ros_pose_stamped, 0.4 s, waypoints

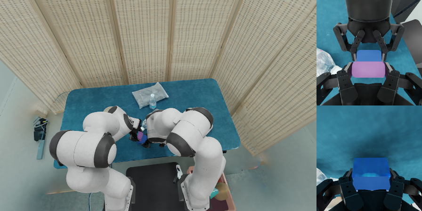R 315 81 29, 17 59 -79, -96 28 0, 60. L 325 111 94, -12 -41 -91, -96 28 0, 58. Camera -158 12 1217, 55 -4 -84, -5 -100 1
right_pose: {position: {x: 0.3151, y: 0.0806, z: 0.0292}, orientation: {x: -0.569, y: 0.755, z: 0.197, w: 0.261}}
right_gripper: {position: 0.0595}
left_pose: {position: {x: 0.3246, y: 0.1106, z: 0.0944}, orientation: {x: 0.585, y: -0.781, z: 0.132, w: 0.173}}
left_gripper: {position: 0.0580}

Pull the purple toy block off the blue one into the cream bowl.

right_pose: {position: {x: 0.3210, y: 0.0838, z: 0.0698}, orientation: {x: -0.569, y: 0.755, z: 0.197, w: 0.261}}
right_gripper: {position: 0.0195}
left_pose: {position: {x: 0.3479, y: 0.1346, z: 0.1307}, orientation: {x: 0.610, y: -0.763, z: 0.134, w: 0.165}}
left_gripper: {position: 0.0180}
